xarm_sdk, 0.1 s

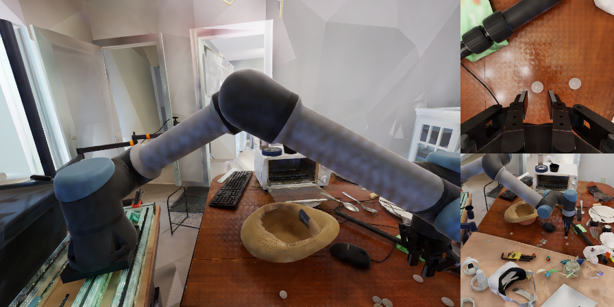R 797 -227 52, 0 0 -100, -17 -98 0, 27. Camera 230 -480 492, 23 93 -27, 97 -26 -5
arm.set_servo_cartesian([797.1, -227.3, 51.8, -179.9, 0.1, -10.0])
arm.set_gripper_position(270)

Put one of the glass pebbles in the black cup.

arm.set_servo_cartesian([798.5, -226.6, 44.8, -179.9, 0.1, -10.0])
arm.set_gripper_position(440)
